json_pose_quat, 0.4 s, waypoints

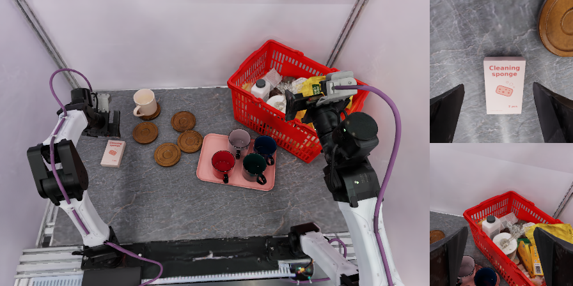R 294 -262 481, 98 14 12, 13 -98 12, 84. L 442 374 92, 45 -5 -89, -11 -99 0, 84. Camera -138 -13 967, 51 -3 -86, -5 -100 1
{"right": {"position": [0.294, -0.262, 0.481], "rotation": [0.007, -0.659, -0.087, -0.747], "gripper": 0.084}, "left": {"position": [0.442, 0.374, 0.092], "rotation": [0.014, 0.971, -0.051, 0.234], "gripper": 0.084}}

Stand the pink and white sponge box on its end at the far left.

{"right": {"rotation": [0.008, -0.658, -0.087, -0.748]}, "left": {"position": [0.411, 0.371, 0.074], "rotation": [0.003, 0.999, -0.053, -0.009]}}
